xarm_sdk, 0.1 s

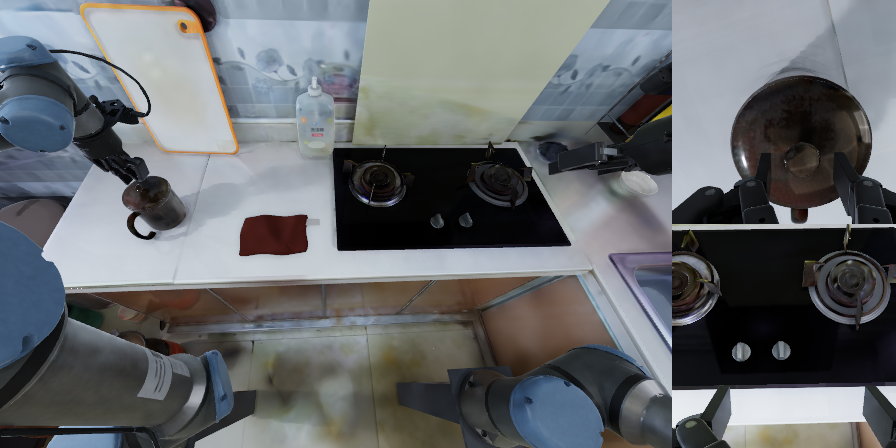R 377 -448 364, 48 -1 -88, -3 -100 0, 87. L 539 492 160, 0 1 -100, -28 -96 -1, 44. Camera 72 14 697, 52 -6 -85, -5 -100 4
right.set_servo_cartesian([376.6, -448.1, 364.4, -179.9, -28.8, -1.6])
right.set_gripper_position(847)
left.set_servo_cartesian([539.1, 491.8, 159.6, -179.5, 0.3, -16.3])
left.set_gripper_position(430)

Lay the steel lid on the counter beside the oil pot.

left.set_servo_cartesian([539.0, 491.8, 145.2, -179.5, 0.3, -16.3])
left.set_gripper_position(423)
